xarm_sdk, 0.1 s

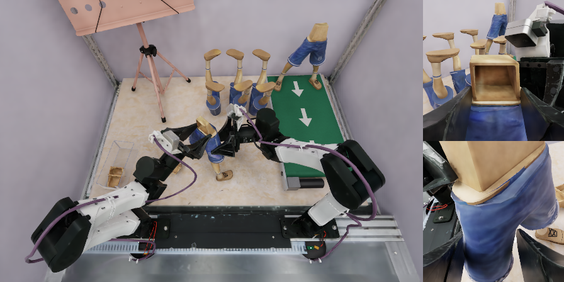R 247 35 197, -6 100 -2, 96 5 -29, 59. L 254 74 278, 66 -65 38, -71 -70 2, 55. Camera -117 19 860, 50 3 -87, 0 -100 -4
right.set_servo_cartesian([247.2, 35.3, 197.2, -94.7, -72.9, 7.9])
right.set_gripper_position(539)
left.set_servo_cartesian([254.5, 73.7, 278.0, 2.6, -67.8, 132.2])
left.set_gripper_position(502)

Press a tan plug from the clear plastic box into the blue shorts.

right.set_servo_cartesian([247.2, 35.4, 197.2, -94.7, -73.0, 7.9])
right.set_gripper_position(166)
left.set_gripper_position(634)
